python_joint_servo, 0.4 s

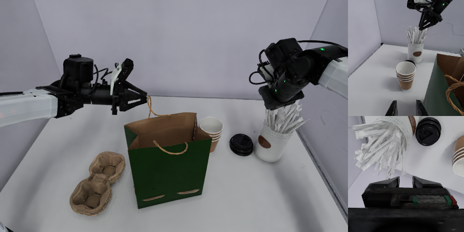R joints 22 96 99 -64 19 2, 396 -292 267, 55 -13 -83, -20 94 -28, 22. L joints -22 95 70 7 52 15, 375 102 289, 23 -95 -21, -97 -24 0, 22. Camera -149 14 676, 75 -1 -66, 2 -100 3
right.servo_j([0.392, 1.679, 1.730, -1.111, 0.336, 0.033])
right.gripper.move(0.022)
left.servo_j([-0.383, 1.664, 1.215, 0.117, 0.913, 0.258])
left.gripper.move(0.022)

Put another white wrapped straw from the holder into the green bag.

right.servo_j([0.381, 1.709, 1.743, -1.110, 0.348, 0.045])
